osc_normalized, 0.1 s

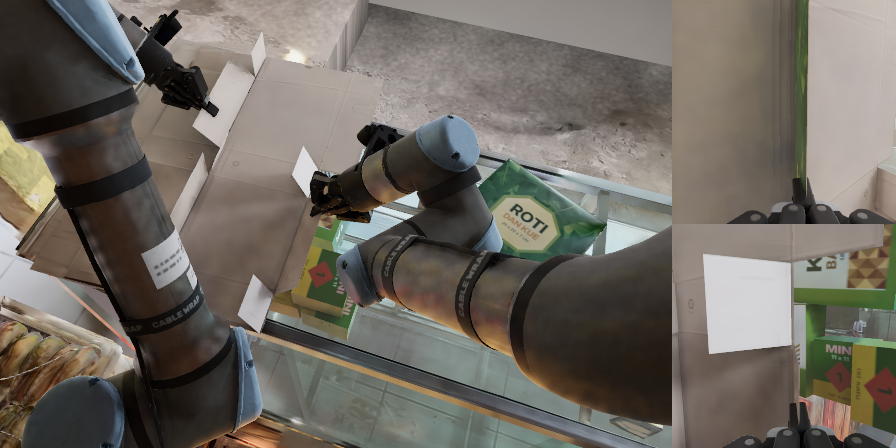R 445 185 65, -3 62 -79, 4 -79 -62, 2. L 599 463 66, 4 -71 -70, 4 -70 71, 2. Camera 5 -2 811, 49 17 -86, 32 -95 0

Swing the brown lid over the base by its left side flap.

[-0.002, -0.024, 0.004, -0.043, 0.002, -0.001, 1.00, -0.002, -0.031, -0.001, 0.000, 0.000, 0.000, 1.00]
